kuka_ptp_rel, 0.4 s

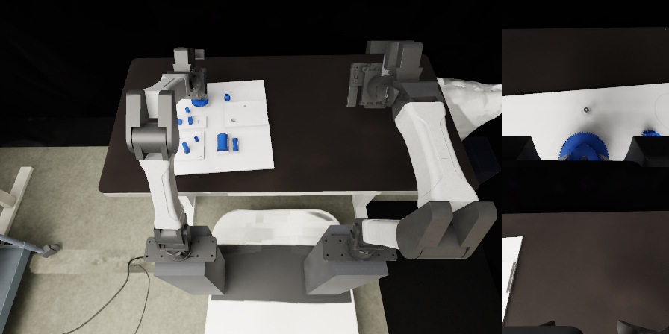R joints 0 71 72 -41 -1 0, 335 -250 237, 77 1 -64, 0 -100 -1, 72. L joints -2 119 86 -14 0 0, 521 235 50, 68 -2 -73, -2 -100 0, 30. Camera -192 38 848, 47 1 -88, 0 -100 -2

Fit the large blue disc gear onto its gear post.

R: GRIP(72.6)
L: PTP_REL {A1 -0.01, A2 0.61, A3 -1.00, A4 1.69, A5 -0.04, A6 -0.10}
L: GRIP(0.0)
